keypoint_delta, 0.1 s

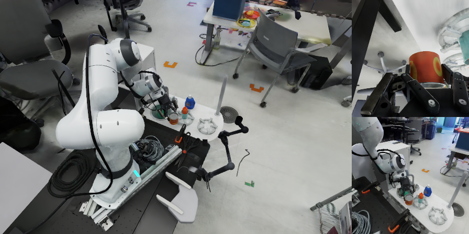R -23 1052 828, 44 75 -49, 74 0 67, 62. Camera 1154, 0 78 62, 100 0 0

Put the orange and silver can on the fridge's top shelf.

R496488490530499527470500473
